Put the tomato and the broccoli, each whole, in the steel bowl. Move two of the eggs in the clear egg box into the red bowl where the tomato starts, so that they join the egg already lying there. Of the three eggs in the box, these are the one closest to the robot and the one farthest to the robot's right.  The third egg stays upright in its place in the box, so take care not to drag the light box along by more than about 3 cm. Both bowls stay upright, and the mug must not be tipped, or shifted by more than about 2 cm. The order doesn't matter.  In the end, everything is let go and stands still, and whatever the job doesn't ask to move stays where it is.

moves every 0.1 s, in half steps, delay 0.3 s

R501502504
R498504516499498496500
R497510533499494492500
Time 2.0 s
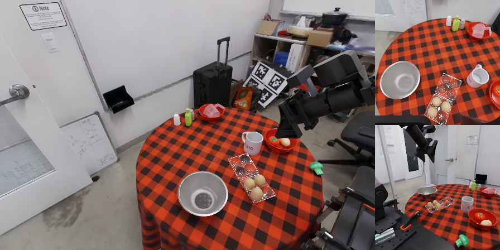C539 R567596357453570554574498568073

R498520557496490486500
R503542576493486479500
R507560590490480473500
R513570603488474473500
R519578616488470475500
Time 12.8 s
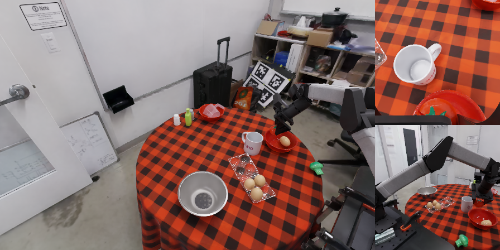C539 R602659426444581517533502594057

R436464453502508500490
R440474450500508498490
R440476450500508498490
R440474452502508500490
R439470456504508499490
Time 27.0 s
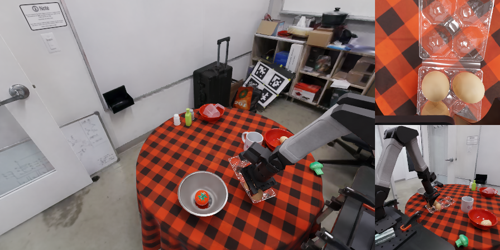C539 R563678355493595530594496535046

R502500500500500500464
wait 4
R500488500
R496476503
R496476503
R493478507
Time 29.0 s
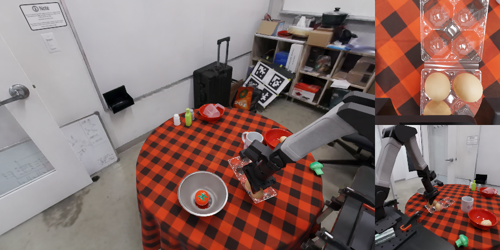C539 R562676355493595531594496535037

R497468505
R491442507
R486424512
R488414516505500505490
R491414520505500505490
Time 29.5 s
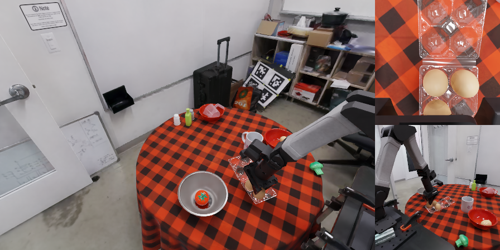C539 R564673354495596529594495535037

R508432537505500503490
R520446554505500503490
R534464568505500503490
R539474569
R537480569504496501490
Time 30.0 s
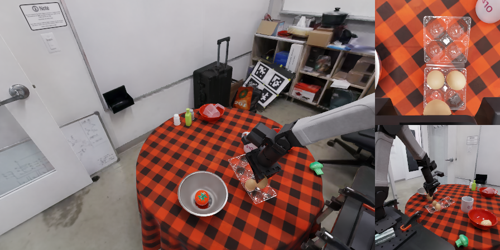C539 R564657357493595530594495534037

R535484570504494501490
R535490572502494502490
R537496571502494502490
R539508569500494500490
R540520565498494498490
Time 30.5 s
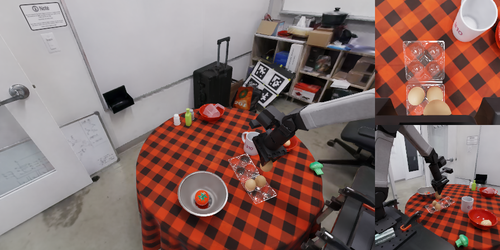C539 R572651372493593535595495532037

R540528565496494499490
R542530565496494499490
R540528567496494499490
R540528567496494501490
R540530565496494501490
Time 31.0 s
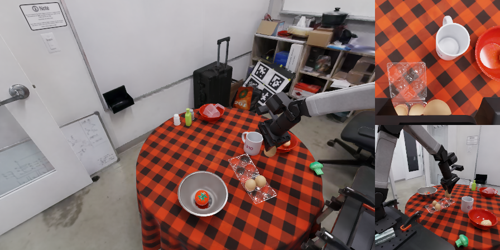C539 R581647387491592539595496531037

R540530565496494501490
R540534565496494499490
R540536565496494501490
R540538565496494501490
R542542565496494501490
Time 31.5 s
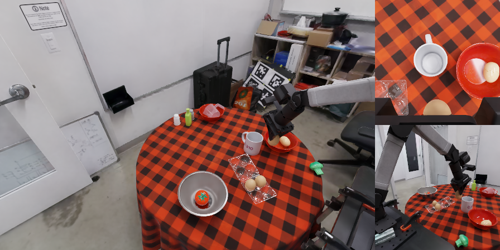C539 R590646403490590542595496531037

R540546565496494501490
R540550563496496501490
R539558561496496501490
R539564561496496501490
R537574557494496501490
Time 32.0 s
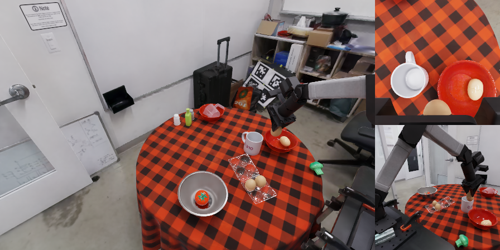C539 R598647418489589545595496532037

R536582553494496501490
R531594544494496501490
R525602533494496501490
R515588518492496501490
R507586509494496501490
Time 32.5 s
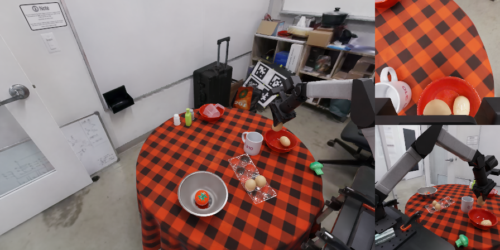C539 R606653432489587547595495532037

R505580505
R505580503
R505584493492500501490
R506578489490500501490
R506576487490500501490
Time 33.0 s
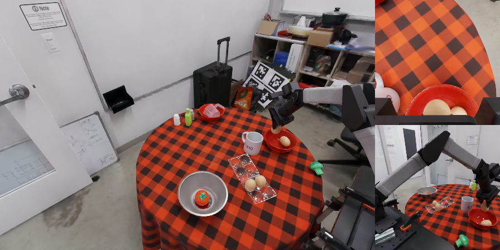C539 R609661437488587548594495533037

R506574485490500501490
R506578483488500502490
R505582479488500500490
R507584479488500500490
R507582479488500500490
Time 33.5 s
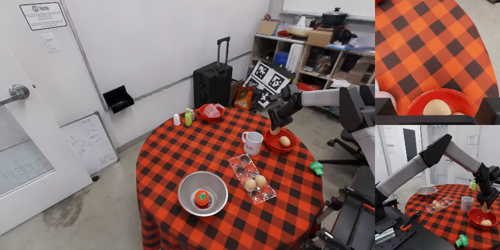C539 R609665438487586550594495533037

R507578477486500500490
R506576475486500500490
R507570477488500500490
R507562479488500500490
R507562479488500500490
